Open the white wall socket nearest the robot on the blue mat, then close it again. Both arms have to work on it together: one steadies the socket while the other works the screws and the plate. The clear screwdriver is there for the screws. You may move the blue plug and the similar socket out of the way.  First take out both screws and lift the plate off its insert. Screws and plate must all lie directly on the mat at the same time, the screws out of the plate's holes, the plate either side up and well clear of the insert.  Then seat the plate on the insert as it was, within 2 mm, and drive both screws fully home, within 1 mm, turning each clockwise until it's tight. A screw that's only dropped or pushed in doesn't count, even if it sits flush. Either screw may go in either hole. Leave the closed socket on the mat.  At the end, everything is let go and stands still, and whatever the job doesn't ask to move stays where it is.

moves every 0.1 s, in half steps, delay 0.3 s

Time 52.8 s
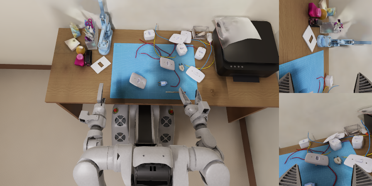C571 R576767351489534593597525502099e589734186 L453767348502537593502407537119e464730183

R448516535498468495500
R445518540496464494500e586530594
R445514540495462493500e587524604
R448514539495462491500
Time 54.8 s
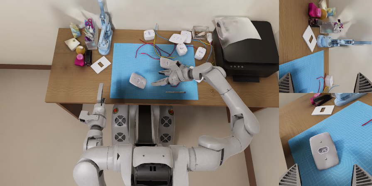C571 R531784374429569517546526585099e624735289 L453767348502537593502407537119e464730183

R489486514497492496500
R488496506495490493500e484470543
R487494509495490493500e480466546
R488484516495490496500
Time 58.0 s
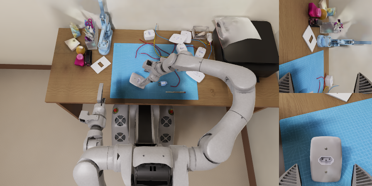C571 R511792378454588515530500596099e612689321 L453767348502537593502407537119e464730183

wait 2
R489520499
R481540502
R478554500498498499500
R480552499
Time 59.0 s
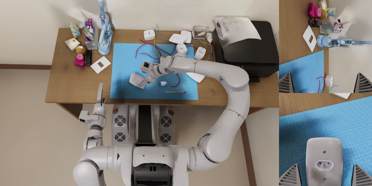C571 R507800380454588515530499595099e608692323 L453767348502537593502407537119e464730183

R493522501
R495518502
R496516500
R497514501
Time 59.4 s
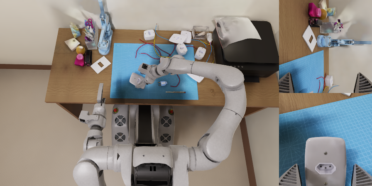C571 R505805380454588515530499595099e606696324 L453767348502537593502407537119e464730183

R496514503
R495516502
R496512498
R500506500
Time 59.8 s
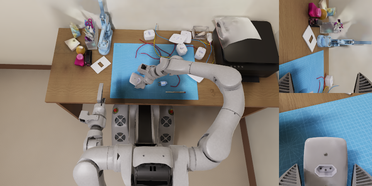C571 R504807380454588515530499595099e604697325 L453767348502537593502407537119e464730183

R502504501
R500504500
R501504498
R501504498
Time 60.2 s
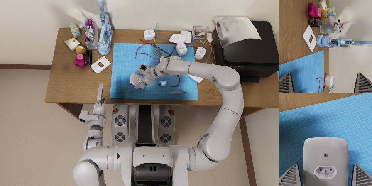C571 R503808380455588515530499595099e604698325 L453767348502537593502407537119e464730183

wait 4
R500500500498500499495
R500500500498500499495
R500500500500500500490
R501500498500500500490
R502500501500500500490
R501500503500500500490
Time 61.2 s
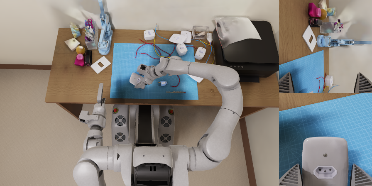C571 R503809381455588515530499596092e603698325 L453767348502537593502407537119e464730183

R501500503500500500490
R500500500500500500495
R500500500500500500495
R500500500500500500495
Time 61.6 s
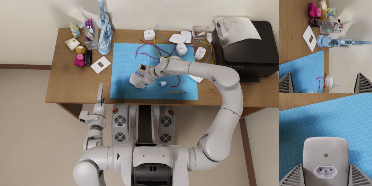C571 R503809381455588515530499596084e603698325 L453767348502537593502407537119e464730183

R500500500500500500505
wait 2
R500488500 L504506511504506515460
R500478500 L507510521506512529460
R496464503 L516512526506516534460e428520512
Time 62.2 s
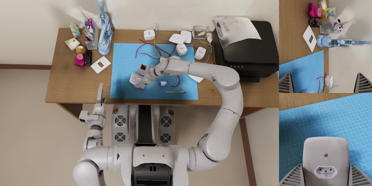C571 R503809381455588515530499596084e603698325 L453767348502537593502407537119e463730183

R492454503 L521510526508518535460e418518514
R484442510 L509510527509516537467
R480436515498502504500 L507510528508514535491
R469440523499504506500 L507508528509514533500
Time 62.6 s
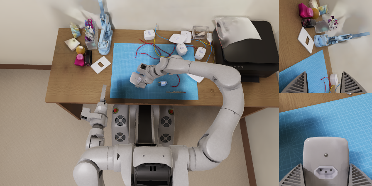C571 R504806380455588515529499596084e604696325 L454769351503535594519408534065e458733185

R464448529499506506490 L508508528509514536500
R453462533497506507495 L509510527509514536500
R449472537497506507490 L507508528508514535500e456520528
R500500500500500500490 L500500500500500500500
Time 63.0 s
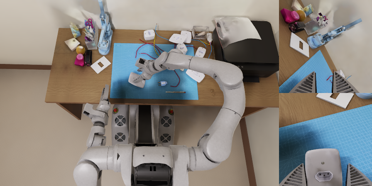C571 R499794384453587515531500595075e602692327 L456772356505530595550417524031e447737189

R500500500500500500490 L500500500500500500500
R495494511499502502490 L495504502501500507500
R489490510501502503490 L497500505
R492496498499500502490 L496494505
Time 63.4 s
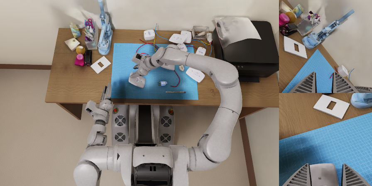C571 R495791388452586515533502594059e598691328 L458774359507529595562424519031e442739192

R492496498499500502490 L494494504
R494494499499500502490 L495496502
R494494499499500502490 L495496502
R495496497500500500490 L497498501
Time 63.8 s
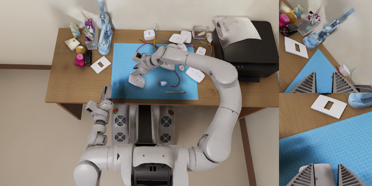C571 R495791389452586516534502594041e597691329 L458775359507529595564425518031e442739192

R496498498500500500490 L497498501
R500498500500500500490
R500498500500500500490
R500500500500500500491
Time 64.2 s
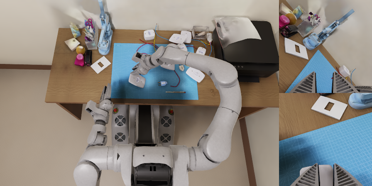C571 R494790389451586516534502594024e597691329 L458775359506529596564425518031e442739192

R500500500500500500493
R500500500500500500495
hold
hold
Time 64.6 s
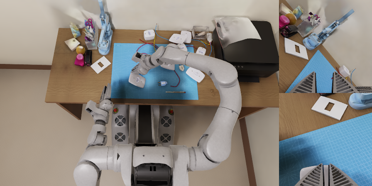C571 R494790389451586516534502594006e597691329 L458774359506529596564425518031e442739192

hold
hold
R512508493501498498540
R524516483501494498540
R535524479502492496540
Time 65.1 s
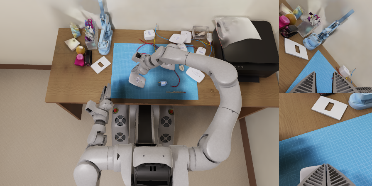C571 R494790389451586516534502594000e597691328 L458774359506528596564425518031e442739192

R536524480502492496540
R531520482502492496540
R520512490501496498535
R517510493501496498520
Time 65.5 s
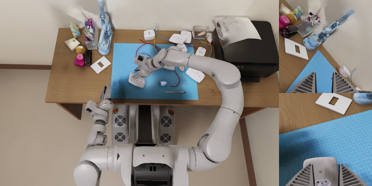C571 R498793385452587514530502595056e600692327 L458774359506528596564425518031e442739192

R520512492502496496508
R518512491
R516510494503496499500
R514510498
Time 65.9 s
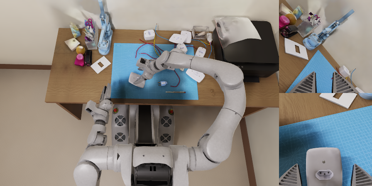C571 R502796382453587512527501596098e603692326 L458774359506528596564425518031e442739192

R512508497
R512508497501498498500
R513510495
R512510494501498498500
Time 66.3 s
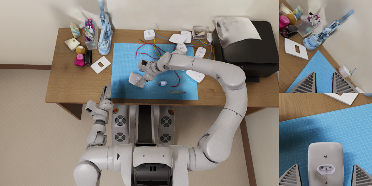C571 R504797381453587512525500597099e605692325 L458774359506528596564425518031e442739192

R510506498
R506504501
R505504503
R505504503
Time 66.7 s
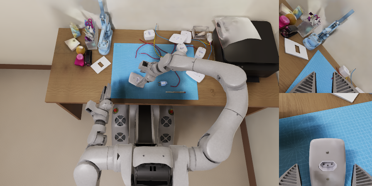C571 R505798380453588512524500597099e606692324 L458774359506528596564425518031e442739192

R504504502
R505504503
R504502502
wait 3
R496516505501498498500
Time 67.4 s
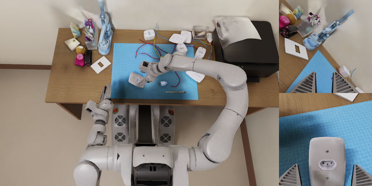C571 R506799380453588512524500597099e606692324 L458774359506528596564425518031e442739192

R490530506
R487534500
R488530497
R490524497
R492522498
R494518499
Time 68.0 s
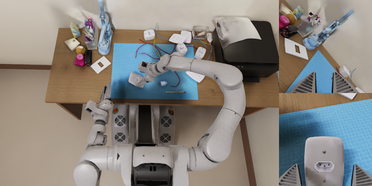C571 R504803381454588512523499597099e604694325 L458774359506528596564425518031e442739192

R494516499
R494514499
R493514497
R492514498
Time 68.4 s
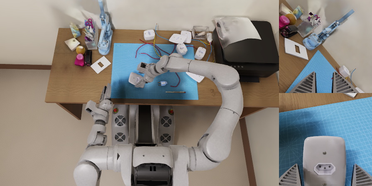C571 R503806382454588512523499597099e602696326 L458774359506528596564425518031e442739192

R495510497
R496506498
R497504496
R497504496
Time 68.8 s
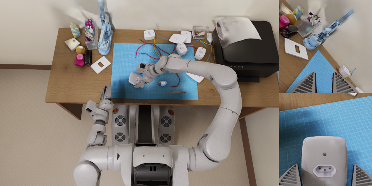C571 R502808382454588512523499597099e601698326 L458774359506528596564425518031e442739192

R497504496
R497502496
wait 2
R498500499500498500495
R500500500500498500495
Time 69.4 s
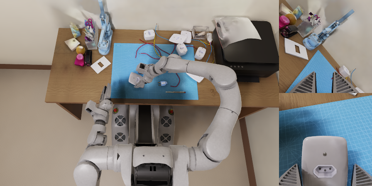C571 R502809382454588512523499597099e601698326 L458774359506528596564425518031e442739192

R500500500500500500490
R502502501500500500490
R503502499500500500490
R501500498500500500490
R501500498500500500490
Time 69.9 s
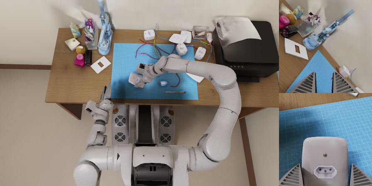C571 R502809382454588512522499597087e601698326 L458774359506528596564425518031e442739192

R502500501500500500495
R502500501500500500495
R502500501500500500495
R502500501501500498505
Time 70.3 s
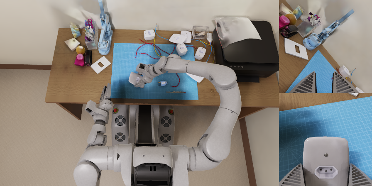C571 R502809382454588512522499597084e601698326 L458774359506528596564425518031e442740192

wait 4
R500494500 L505504509502506514500
R500488500 L508508520506512529500
R497478501 L510510525508514535500
R495470502 L509510527507514532500
R491458505 L509508527507514532500
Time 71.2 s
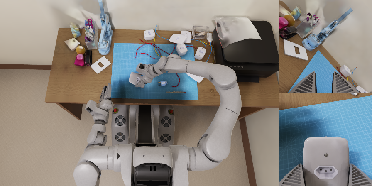C571 R502808382455588512522498597084e601697327 L458775360507528596569430516031e440740193

R486448506498502504500 L510508525508514535500
R476440513499504506500 L510508525508514535500
R468436520499506506500 L510510525507516532500
R457444528497508505500 L510508525507516532500
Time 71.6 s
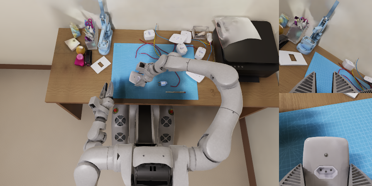C571 R503805382456589512522498597084e601695327 L459777365510526596584445506031e434743198

R448452535497508507500 L508508526508514535500
R441466536497510510500 L509508527508514535500
R438478537497510510500 L510508525509514533500
R439492535496510509500 L510508525509514533500
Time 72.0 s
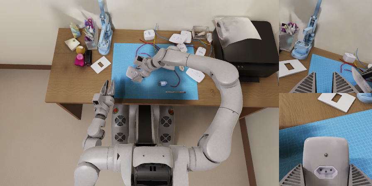C571 R497793387453588513527501596084e597691328 L461780370514524596595470493031e426745206

R438494532496510509500 L510510525508514535500
R446496525495510506500 L510508525508514535500
R453496519495508506500 L510508525509516533500
R459494516497506507500 L509508527507516532500
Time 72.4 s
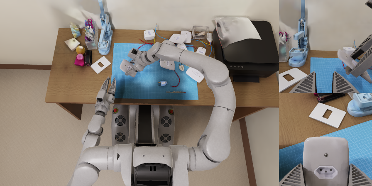C571 R486789395450585515534503594084e588693331 L463783375518523596598494483031e419746213

R463494511497504505500 L509508527506514534500
R470494508497502505500 L510512525508514535500
R473494505497502505500 L507520523505514536500
R481494502 L504512515503508521500
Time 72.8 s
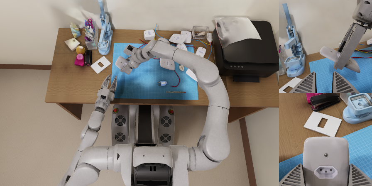C571 R479789400448584517540506592084e580696332 L465784380523522595594519473031e413745221

R484494497 L503510512502506519500
R488494497 L500516513503508521500
R488492497 L498516514503506521500
R488492497 L500510509500504513500
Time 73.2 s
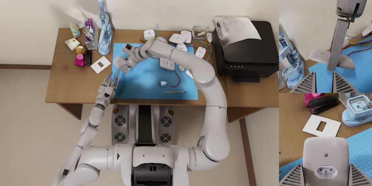C571 R477789402448584517541507591084e577697332 L467785384526522594587537467031e408744228

R488492497 L498506508501502512500
R492496498 L496514509500504513500
R496498500 L494516508499504515500
R496498500 L496514509501504516500
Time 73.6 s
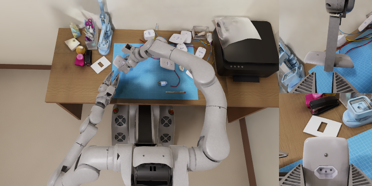C571 R476789401447583516541508591084e577697332 L468786386528523593580547464031e406743232

L498514508499504515500
L495512506499500511500
L492510503
L491508500
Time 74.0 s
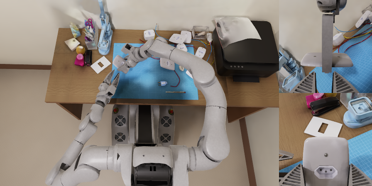C571 R475788401447583516540508591084e577698332 L468787388530524593574555462031e404743235

L491508500
L491508500
L491508500
L496506500
L497504501
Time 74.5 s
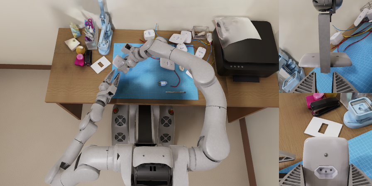C571 R475788401447583516540508591084e577698332 L468788388530524592573557462031e404742237

hold
hold
hold
L506506516499502497500
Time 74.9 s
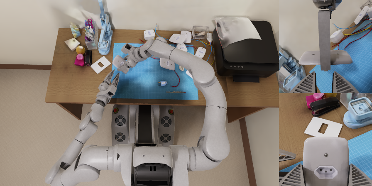C571 R475788401447583516540508591084e577698332 L468788388529525592572558462031e404743237

L511512532
L515512547502502496500
L516508550
L519498544503502495500
L517490530
L516490523
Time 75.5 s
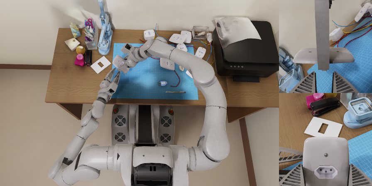C571 R475788401447583516540508591084e577698332 L469793395529526592573557461031e405746242

L517494519
L515494520
L514494518
L512494512
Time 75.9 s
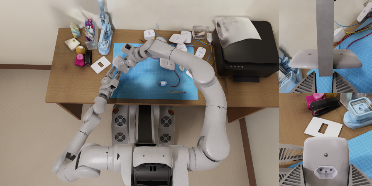C571 R475788401447583516540508591084e577698332 L470794401529525592573556461031e407748248

L511494510
L514494509
L513494511
L511496510
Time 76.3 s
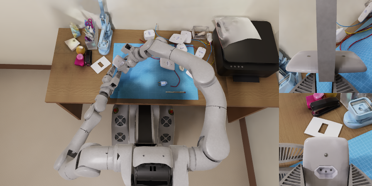C571 R475788401447583516540508591084e577698332 L471794404529525592574556462031e408750251

L510496507
L507494503
L506494501
L507494499
